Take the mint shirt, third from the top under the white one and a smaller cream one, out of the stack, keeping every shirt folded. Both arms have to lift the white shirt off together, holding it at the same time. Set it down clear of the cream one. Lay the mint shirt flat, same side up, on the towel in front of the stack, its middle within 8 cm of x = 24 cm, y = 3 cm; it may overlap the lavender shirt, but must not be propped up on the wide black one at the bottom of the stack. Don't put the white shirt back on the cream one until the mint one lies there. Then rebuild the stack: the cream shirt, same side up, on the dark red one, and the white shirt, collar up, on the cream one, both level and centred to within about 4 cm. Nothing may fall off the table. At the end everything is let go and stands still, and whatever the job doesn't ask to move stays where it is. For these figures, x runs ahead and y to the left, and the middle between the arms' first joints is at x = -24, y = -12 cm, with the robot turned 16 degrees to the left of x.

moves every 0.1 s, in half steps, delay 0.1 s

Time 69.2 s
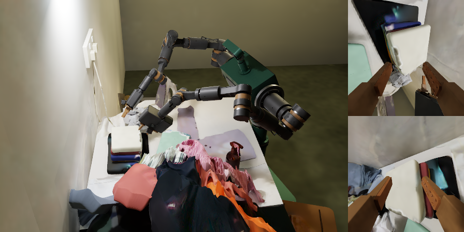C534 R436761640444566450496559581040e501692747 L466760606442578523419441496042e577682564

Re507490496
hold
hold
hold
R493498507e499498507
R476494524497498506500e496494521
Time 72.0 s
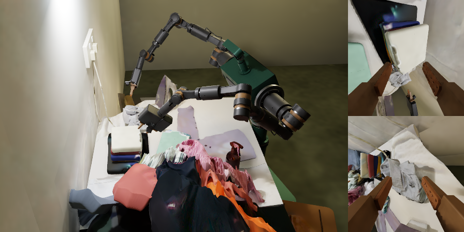C534 R437779727474568431488568572040e509685812 L465759608441578523419441495042e576683567

L506556691513500496500e462520621
L521572721513500493500e465530641
L541584727514502492500e475538645
L555586707514504492500e488540633
L555574665511504492500e495538606
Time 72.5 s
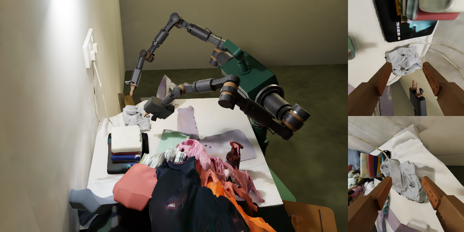C534 R437779727474568431488568572040e509685812 L471775660445577533417446487042e569688596

L540548601506502494500e499526565
L518520541e501510527
L504504507
hold
hold
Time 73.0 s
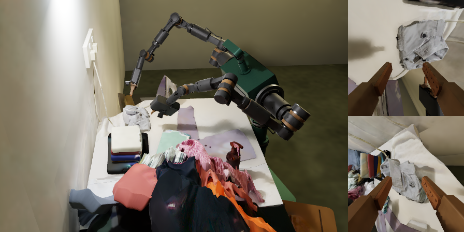C534 R437779727474568431488568572040e509686812 L477783678448577537415450486042e568693610

hold
R490508499500500500512 L497508500501500499506
R482516496500500500512 L496518501501500499506
R482520496500498500505 L496522501
R482520496 L494522500
R486514497 L497516500
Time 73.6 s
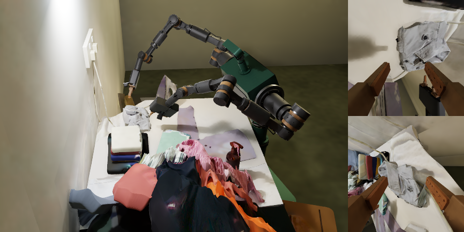C534 R434782727475568431488568572052e507688810 L476786678449577537414451485048e567696609

R489516494 L496518501
R489520491 L491522503
R487524490 L491528506
R487524490 L491528506
R493516493 L497518503
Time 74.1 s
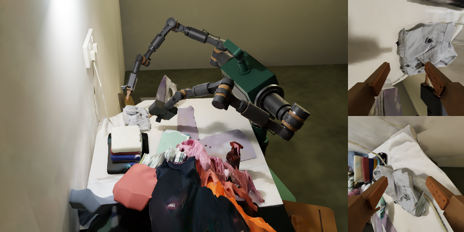C534 R431787725475568431488568572052e503692807 L474792678449577537414451485048e566700611

R497514494 L497516503
R497516491 L493518504
R496518490 L494520506
R496516490 L494518506
R497514491 L494518506
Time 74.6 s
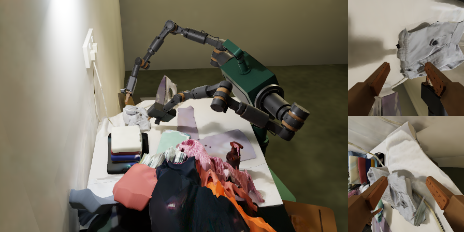C534 R430791723475568431488568572052e501695805 L473796680448577537415450484048e564705612

R499512493 L496516504
R499510496 L497512503
R499510496 L496510501
R499510496 L497512503
R499508496 L499512501
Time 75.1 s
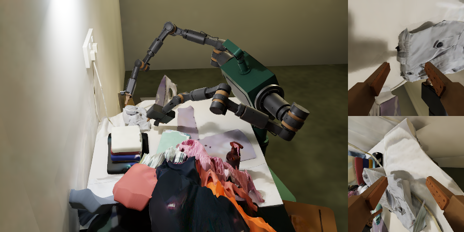C534 R429794721475568431488568572052e499697804 L471799681448577538415450484048e563709613

R499508496 L499510501
R499508496 L497508503
R499508496 L497508503
R500506497 L499508501
R500504497 L499506501
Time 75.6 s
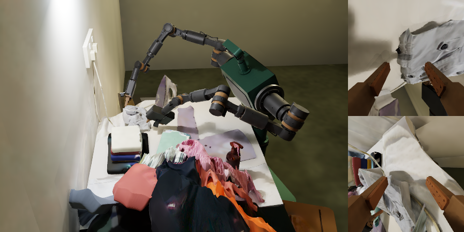C534 R429796720475568431488568572052e498699804 L470801681448577538415450484048e563711613

R499504499 L499506501
R499506499 L500506500
R499506499 L500506500
R500504497 L499504501
R500504497 L499506501
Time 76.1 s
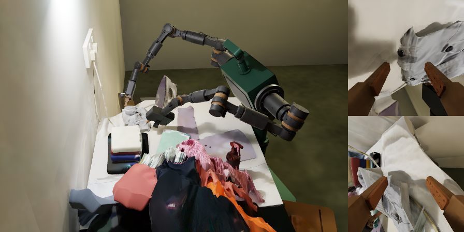C534 R428797720475568431488568572052e498700803 L470803681449577537415451484048e563713614

R500504497 L499506501
R500504497 L499506501
R500504497 L500504500
R500506497 L500504500
R499506499 L499504501
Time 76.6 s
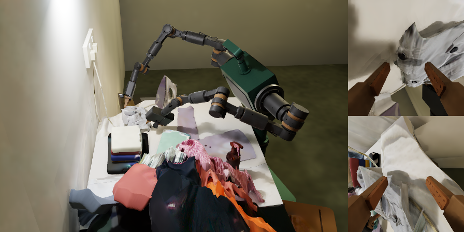C534 R428798719474568431488568572052e497701803 L470804682448577537415450484048e562714614

R499504499 L499506501
hold
hold
hold
hold
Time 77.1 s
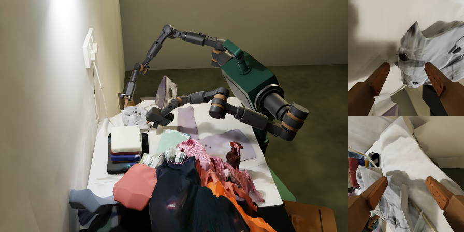C534 R427798719474568431488568572052e497701802 L469804682448577537415450484048e562715614

hold
hold
R501500499500500500493 L500500500500498500493
R501500499500500500493 L500500500500498500493
R500500500500500500485 L500500500499500501485
R500500500500500500485 L500500500500500500485
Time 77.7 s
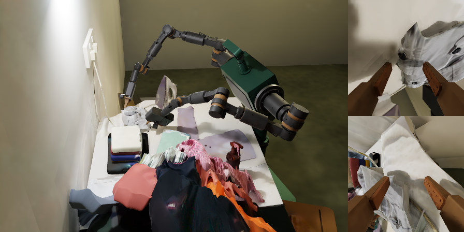C534 R428798719474568431488569572044e497701802 L469805682448577537415450484039e562715615

R500500500500500500485 L500500500500500500485
R499500501500500500485 L500500500500500500485
R500500500500500500485 L500500500500500500485
R501502501501500501485 L500500500500500500487
R501502501501500501487 L501500499500500500490
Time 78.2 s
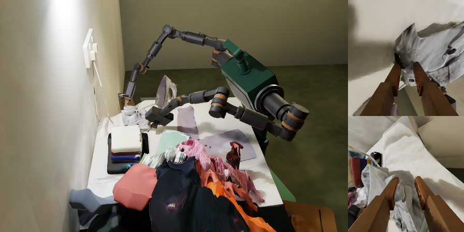C534 R428797717475567430487569571020e497701802 L469804682447576537415450484014e562715615

R499502501500500500488 L500500500500500500492
R500502503500500497489 L500500500500500500494
R501502501501500499493 L500500500500500500495
R500502500500500500493 L500500500500500500495
R500500500500500500493 L500498500500500500495
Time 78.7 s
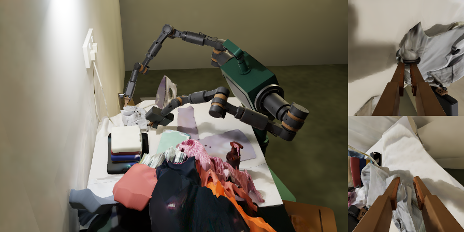C534 R428797718475568431486568572018e497701802 L469804682448577537415449485007e562715615

hold
hold
hold
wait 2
R500490500500502503490 L499492499
R500478500499502507490 L500484497
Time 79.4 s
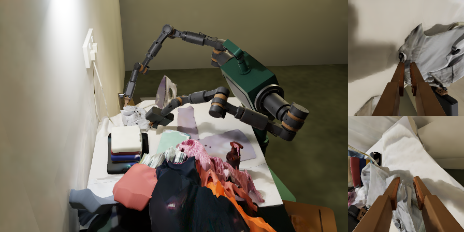C534 R428797718474568431486568572017e497701802 L469804682448577537415450485007e562714615

R503472497497500508490 L500480497
R501470496496500507490 L499480499
R499470496496502507490 L497480497
R500480497 L500488497
R501480496499500501490 L500486497
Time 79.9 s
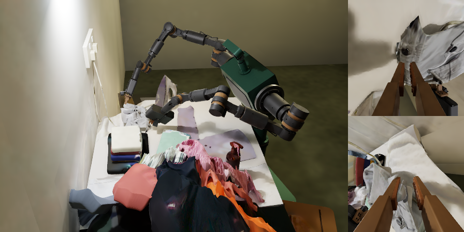C534 R428792718469565431481567572017e499699807 L470800681448577537415450486007e563712614

R500474494499500504490 L500480497
R500468494497500506490 L499476496
R500468494499500504490 L499476496
R499470496499502504490 L499476496
R500480494 L500484497
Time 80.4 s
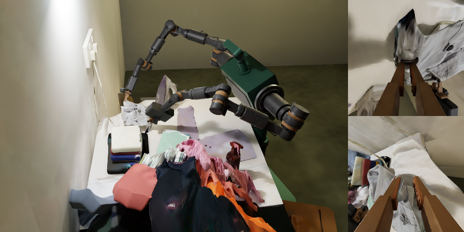C534 R428786717466563430478566571016e501696809 L470795680448577537415450485007e563709612

R501482493 L499482496
R499476493 L500476494
R499470493 L499470493
R500470492 L499470493
R500472492 L499472493
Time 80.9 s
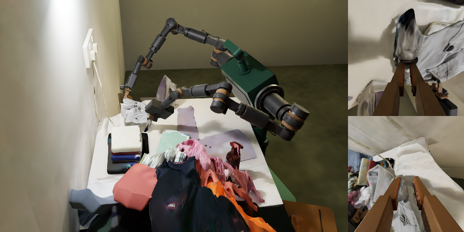C534 R428780716466563430478567571016e503693808 L470789679448577537415450485006e564705610

R500482494 L499482496
R499480493 L499482496
R499476493 L500476494
R500470492 L499472493
R500470492 L499472493
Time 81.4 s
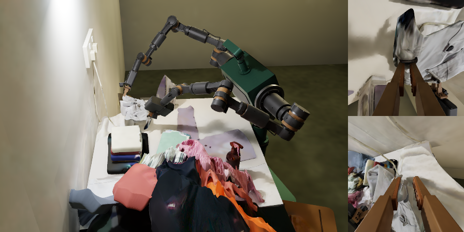C534 R428774714466563430477567571016e504689806 L469784677448577537415450485006e565702608

R500472492 L499470493
R500482494 L499482496
R499482496 L500482497
R499476493 L500476494
R499470490 L499472493
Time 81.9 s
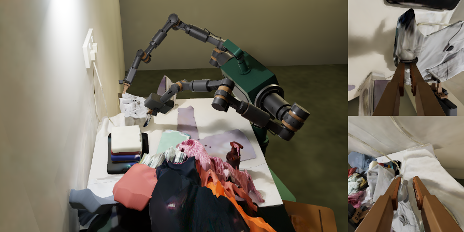C534 R428769713466563430477567571016e506685804 L469778676448577537415450485006e565699606

R500470492 L499470493
R500472492 L500470494
R500482494 L500482497
R500482492 L499484493
R499476487 L500478489
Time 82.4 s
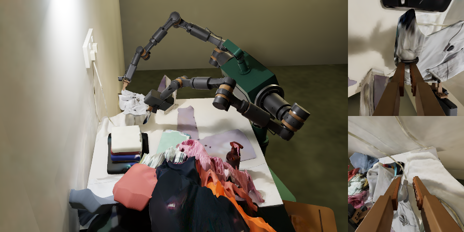C534 R428763711466563430477567571016e508680802 L470772674449578537414450485006e566696604

R499472484 L499474487
R500474486 L499472487
R500476486 L499474487
R500486480 L499484482
R499494473 L497494475
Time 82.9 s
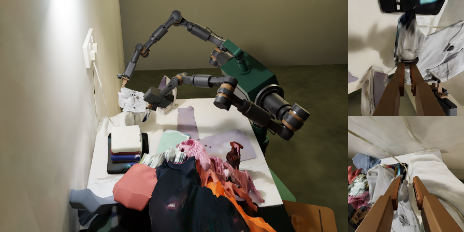C534 R427757708466563430477567571016e509677798 L469766670449577537415450485006e567693601

R499496470 L497498472
R499496470 L497498472
R499496470 L497498472
R502498482 L499498482
R502498482 L500498483
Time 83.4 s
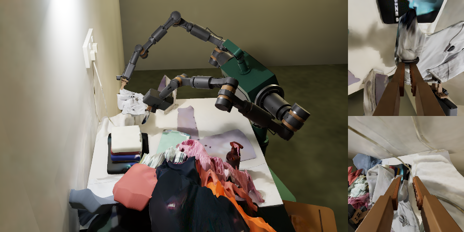C534 R427756701466563430477567571016e508677792 L469765664449578537414450485006e567691595

R500498475 L499500476
R499500470500502500490 L497500472
R499500470 L497500472
R502498470 L497500472500502500500
R500498483 L499500482
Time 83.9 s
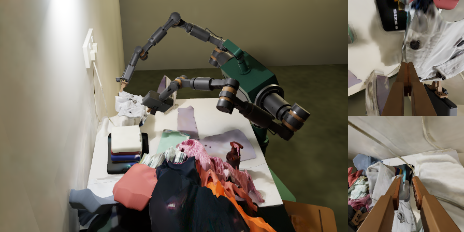C534 R427756694465563430478567571015e507677788 L468764658448577537415450485000e568690590

R499500482 L499500482
R499498473 L499498476
R500498469 L499500473
R500500472 L497500472
R500500472 L497500472
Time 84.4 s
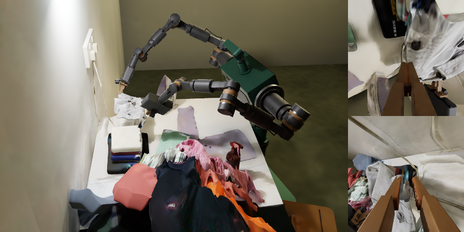C534 R426755689465563430478567571014e506677783 L468764651449577537415450486000e568690585

R500498480 L499500482
R500498480 L499500482
R500500475 L499500476
R500500472499502499490 L497500472
R499498470 L497500472
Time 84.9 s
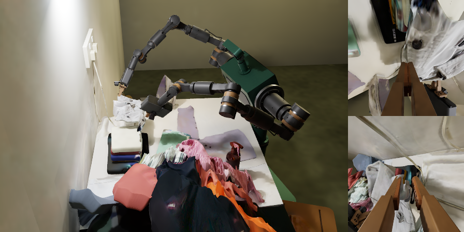C534 R426756683465562430478567571014e506678778 L467764645448577537415450485000e568690580

R500498469 L499500470
R500500480 L499500482
R500500483 L499498482
R499498476 L499500476500502500500
R502498470 L497500472
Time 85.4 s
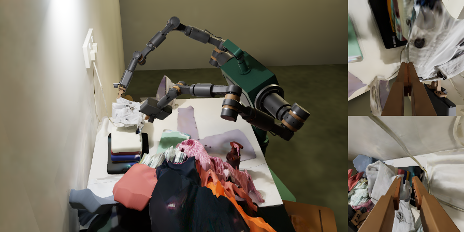C534 R425755677464562430479567571014e505678773 L467764639449577537415450486000e569690576

R502500470 L497500472
R499500470 L497500472
R499500482 L499500482
R499498482 L499500482
R500498475 L499498476
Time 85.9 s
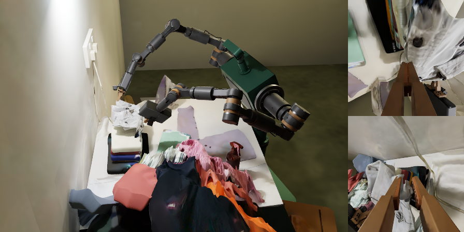C534 R425756670464562430479567571014e505679767 L466764633449577538415450486000e570692570

R502498470 L497500472
R500500472 L497500472
R499500470500502500490 L499500470
R499500482 L499500482
R502500482 L499500482
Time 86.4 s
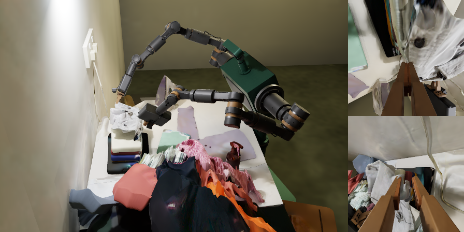C534 R425756664464562431479567571014e505681761 L466764626449577538415450486000e570692566

R500498475 L499500476
R499498470 L497500472500502500500
R499500470 L499500473
R500500472 L497500472
R502500482 L499500482
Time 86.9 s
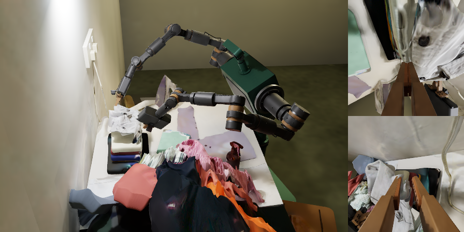C534 R425755657464562431479567571014e506682755 L466764620449577538414450487000e571694561

R502500482 L499500482
R499500476 L499500476
R499500470 L497500472
R500500469 L497500472
R502498470 L497500472
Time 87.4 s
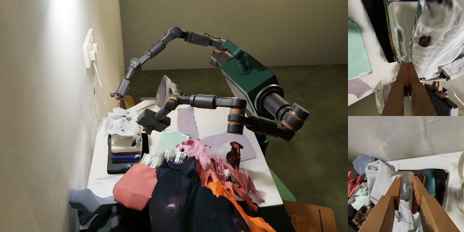C534 R424755651464562431479567571014e506685749 L466764614449577538414450487000e572696558

R500498483 L499500482
R500502483 L499502482
R500506477 L499506479
R500508475500502500490 L499508476
R500506477 L499506479
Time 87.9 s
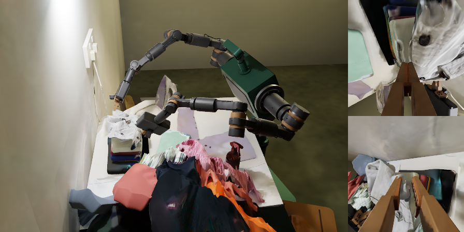C534 R424756645463562431479567571014e506687744 L465765608449577538414450487000e573697554

R502504479 L497504480
R500504483 L499504482
R500504489 L500504489
R500506494 L500508494
R500510497 L500512497
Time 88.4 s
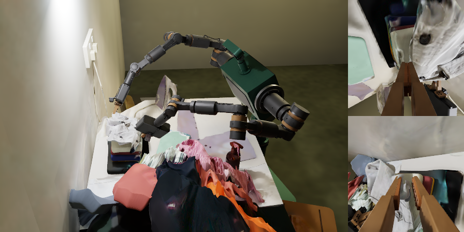C534 R424758642463562431479567572014e507690740 L465766604449577538414450487000e573699552

R500512497 L500512497
R501510496 L499510499
R501510496 L500510500
R500508497 L501510499500502500500
R501508499 L500510497
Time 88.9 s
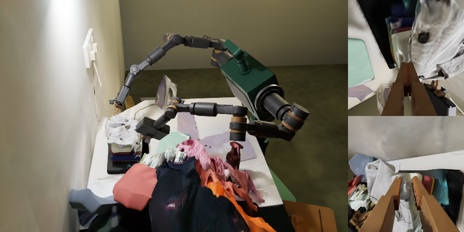C534 R424761641463563431479567572014e506691740 L465769603449577538414450487000e573700551

R501506499 L499508499
R500506497 L500506500
R500506497 L500506500
R501504499 L500506500
R501504499 L500506500
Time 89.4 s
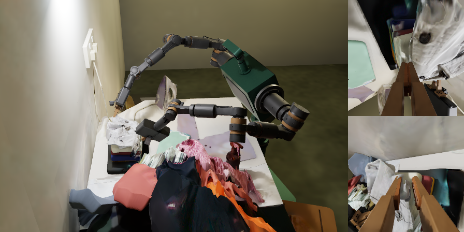C534 R424762640463562431479567572014e505693740 L465771603450577539414450488000e572701551

R500504500 L500504500
R500504500 L501504499
R500504497 L501506499
R500504497 L499506499
R501504499 L499504499
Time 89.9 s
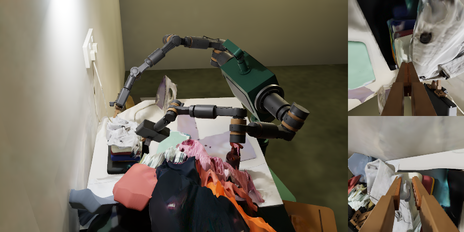C534 R424763640463562431479567572013e505693739 L465772603450577539414450488000e572702551

R501504499 L500504500
R500504497 L500506500
R500504497 L499506499
R500504500
hold
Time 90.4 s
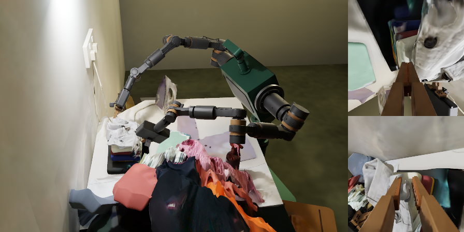C534 R424765640463562431479567572013e505694739 L465773603450577539414450488000e572703550

hold
hold
hold
hold
hold
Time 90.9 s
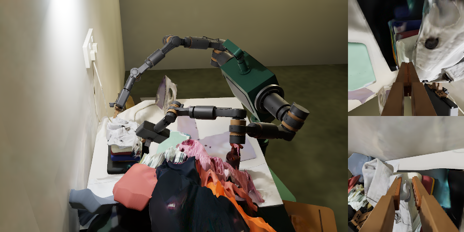C534 R424764640463562431479567572013e505694739 L465773603450577539414450488000e572703550

hold
hold
hold
hold
hold
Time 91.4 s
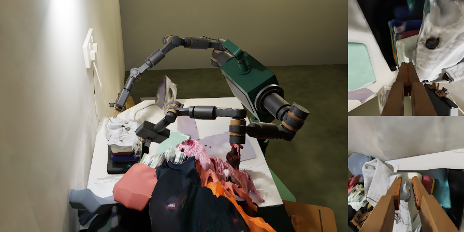C534 R424764640463562431479567572013e505694739 L465773603450577539414450488000e572702550

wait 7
L509492497
L517482494
L520478495
L520478495
L517480494
L510476493
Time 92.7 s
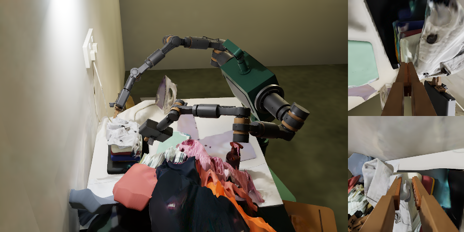C534 R424764640463562431479567572013e505694739 L469770601450577539414450488000e575699548

L506472494
L504470496
L503470497
L501470496
L501482496
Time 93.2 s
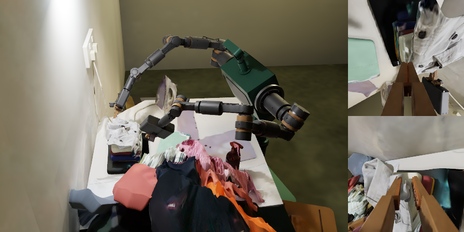C534 R424764640463562431479567572013e505694739 L471763600450578539414450489000e578695547

L503482497
L503476497
L503470497
L503470494
L503472494
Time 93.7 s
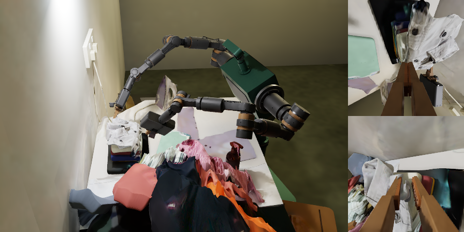C534 R424764640463562431479567572013e505694739 L471757599450578539414450488000e579693547

L501482499
L500494500
hold
hold
hold
R500500500500500500534 L501500501500500500540
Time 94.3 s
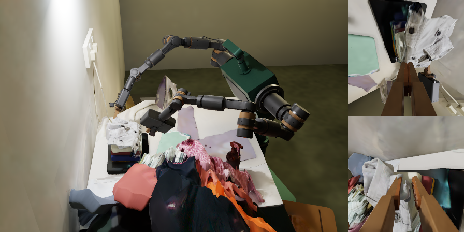C534 R424764640463562431479567572013e505694739 L472754598450577539414450488000e580692546

R500500500500500500534 L501500501500500500540
R500500500500500500527 L500500500500500500536
R500500500500500500515 L500500500500500500525
L500500500500500500514
hold
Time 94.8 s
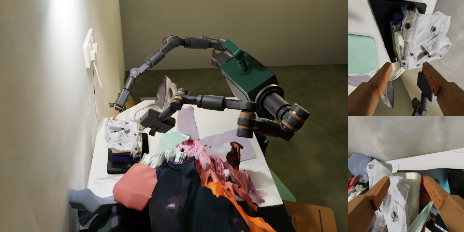C534 R424764640463562431480567571046e505694739 L472754598450577539414450488043e580692546

hold
hold
hold
R503490506
R507480513
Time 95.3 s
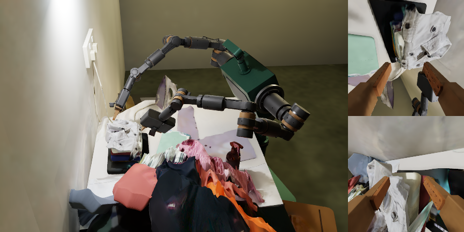C534 R424765640463562431480567572046e505693740 L472754598450577539414450488044e580692546

R508474514
R506474514
R504478513
R503480509
R503478506
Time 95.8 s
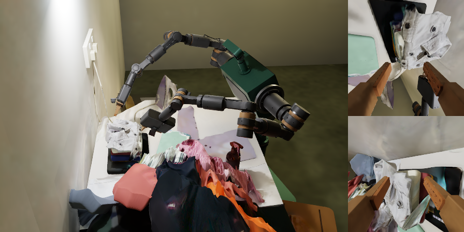C534 R426759643463562431480567571046e507688743 L472754598450577539414450488044e580692546

R503476503
R501480504
R501482504
R503482503
R501486504
